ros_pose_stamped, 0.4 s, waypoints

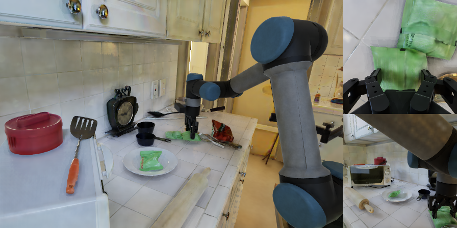R 379 -489 29, -1 1 -100, 25 -97 -1, 62. Camera 496 523 461, -2 -95 -31, -100 0 6
pose: {position: {x: 0.3790, y: -0.4889, z: 0.0289}, orientation: {x: -0.992, y: -0.124, z: 0.004, w: 0.005}}
gripper: {position: 0.0619}

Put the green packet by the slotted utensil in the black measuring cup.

pose: {position: {x: 0.3804, y: -0.4914, z: 0.0936}, orientation: {x: -0.992, y: -0.123, z: 0.003, w: 0.001}}
gripper: {position: 0.0218}
